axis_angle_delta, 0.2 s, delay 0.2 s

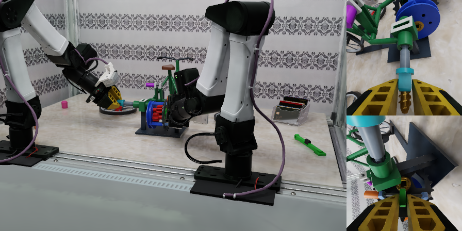R 247 -57 83, 74 57 -35, -38 -7 -92, 8. L 280 140 94, 31 -73 -61, -91 -6 -40, 15. Camera -865 -412 398, 92 29 -27, 30 -95 1

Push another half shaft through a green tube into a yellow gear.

right position: 1.3 0.6 2.3; rotation: 0.67 -0.70 -0.23 4.4; gripper: 0.0
left gripper: 1.2
